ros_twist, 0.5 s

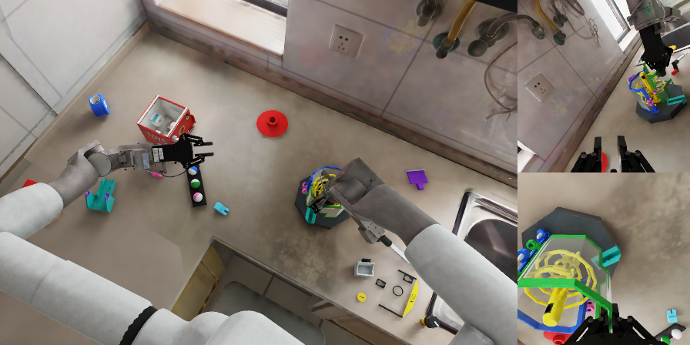R 445 37 135, 9 24 -97, -94 33 -1, 3. L 406 336 234, 58 -82 -4, -70 -47 -54, 19. Camera 99 26 1024, 36 19 -91, 47 -88 0

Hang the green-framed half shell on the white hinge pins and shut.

right_twist: {linear: {x: 0.003, y: 0.001, z: -0.013}, angular: {x: -0.01, y: 0.01, z: -0.01}}
right_gripper: {position: 0.000}
left_twist: {linear: {x: 0.000, y: 0.000, z: 0.000}, angular: {x: 0.00, y: 0.00, z: 0.00}}
left_gripper: {position: 0.019}
